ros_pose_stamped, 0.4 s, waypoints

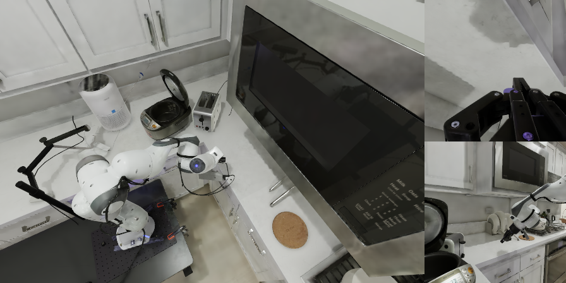R 568 89 111, 53 36 -76, -74 64 -21, 0. Camera 245 -450 1136, 27 52 -81, 88 -47 -1
pose: {position: {x: 0.5682, y: 0.0888, z: 0.1107}, orientation: {x: -0.421, y: 0.839, z: 0.046, w: 0.341}}
gripper: {position: 0.0003}

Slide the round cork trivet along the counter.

pose: {position: {x: 0.5980, y: -0.0755, z: 0.1186}, orientation: {x: -0.327, y: 0.888, z: -0.051, w: 0.319}}
gripper: {position: 0.0000}
